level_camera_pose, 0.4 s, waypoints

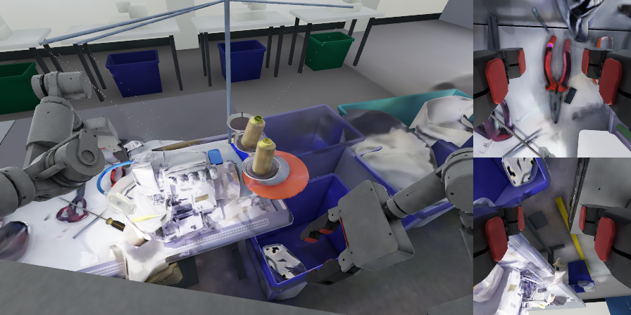R 226 689 268, -37 93 2, -9 -1 -100, 106. L -531 705 652, -10 95 29, 96 1 29, 106. Base. Head 8 45. Camera 774, 0 71 71, 100 -1 0
R557672317463593502491499400106 L367676413490595529596501529106 B500500500 E500500

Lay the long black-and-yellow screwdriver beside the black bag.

R556672317463593502491499400106 L365673397510594534599495484106
